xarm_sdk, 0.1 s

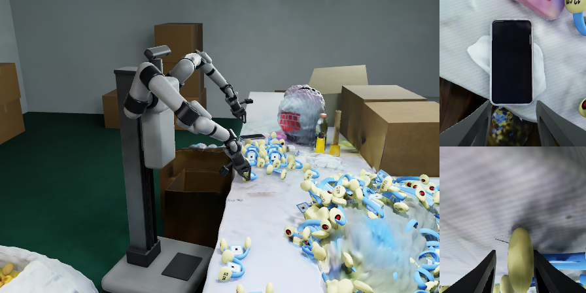R 398 91 31, 34 28 -90, -59 81 3, 35. L 193 687 125, 38 29 -88, 61 -79 1, 43. Camera 881 -1586 820, -33 88 -34, 94 35 0
right.set_servo_cartesian([398.2, 91.5, 31.0, 178.4, 25.9, -144.7])
right.set_gripper_position(330)
left.set_servo_cartesian([192.6, 687.3, 125.1, 179.4, -28.6, 38.2])
left.set_gripper_position(411)

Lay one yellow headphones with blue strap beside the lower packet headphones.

right.set_servo_cartesian([393.9, 91.9, 29.0, 177.8, 25.5, -144.7])
right.set_gripper_position(331)
left.set_servo_cartesian([192.7, 687.3, 125.1, 179.4, -28.6, 38.2])
left.set_gripper_position(419)
